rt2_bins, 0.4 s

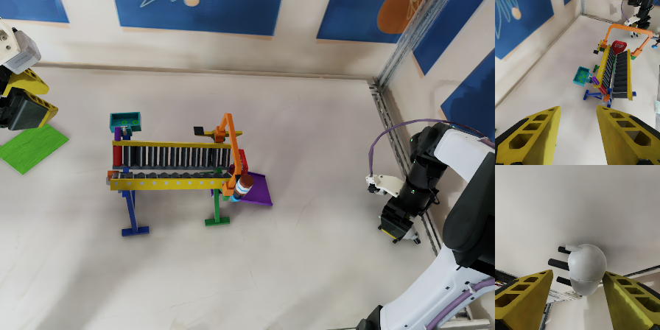R 252 -463 32, -29 -7 -95, 60 -79 -12, 66. L 385 242 280, 35 -66 -67, -88 -47 0, 46. Camera -1 -2 699, 53 -14 -84, -8 -99 12

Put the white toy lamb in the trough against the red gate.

0 128 128 128 128 127 128 73 128 128 128 128 128 128 128
